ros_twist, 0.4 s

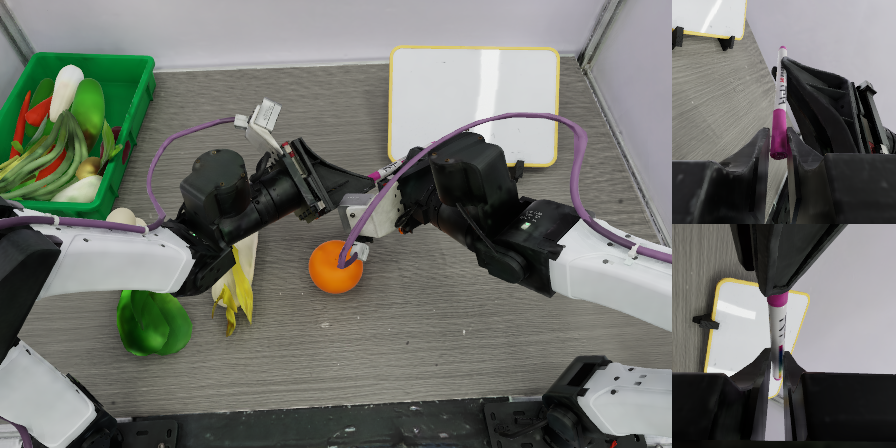R 322 -127 194, 80 39 -45, 39 22 89, 9. L 287 -50 193, 53 -85 -3, -40 -28 87, 11. Camera -120 -3 723, 54 -2 -84, -5 -100 -1

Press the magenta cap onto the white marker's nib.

right_twist: {linear: {x: 0.003, y: -0.010, z: -0.001}, angular: {x: -0.01, y: -0.01, z: -0.03}}
right_gripper: {position: 0.000}
left_twist: {linear: {x: -0.021, y: 0.034, z: -0.003}, angular: {x: 0.02, y: -0.01, z: -0.01}}
left_gripper: {position: 0.030}
